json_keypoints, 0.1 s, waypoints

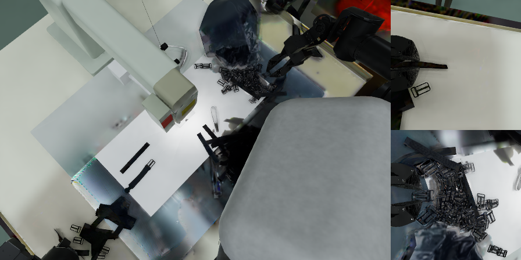R 278 -475 26, 22 42 -88, 95 -31 9, 18. L 381 488 16, 34 2 -94, 5 -100 0, 9. Camera 176 59 916, 17 -18 -97, -72 -69 0
{"right": {"points": [251.5, -525.1, 132.2, 259.9, -469.4, 24.6, 295.9, -481.2, 28.0]}, "left": {"points": [340.0, 486.2, 129.4, 381.3, 473.6, 16.5, 379.8, 502.5, 16.5]}}

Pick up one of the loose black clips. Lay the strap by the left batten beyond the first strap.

{"right": {"points": [251.6, -525.8, 141.7, 269.9, -472.5, 35.3, 288.8, -478.8, 37.3]}, "left": {"points": [338.9, 487.2, 139.5, 379.7, 479.5, 26.5, 378.6, 499.5, 26.5]}}
